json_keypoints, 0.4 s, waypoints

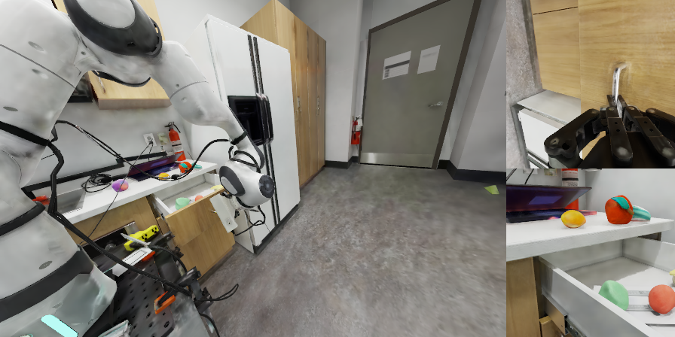R 448 113 90, -5 85 -52, -4 52 85, 9. Camera 193 -447 452, 62 72 -31, 72 -68 -15
{"arm": {"points": [454.3, 11.1, 152.3, 449.0, 105.8, 77.4, 447.8, 120.7, 101.8]}}

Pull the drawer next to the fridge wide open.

{"arm": {"points": [458.7, -32.1, 147.7, 451.9, 66.9, 79.6, 451.2, 76.8, 97.0]}}
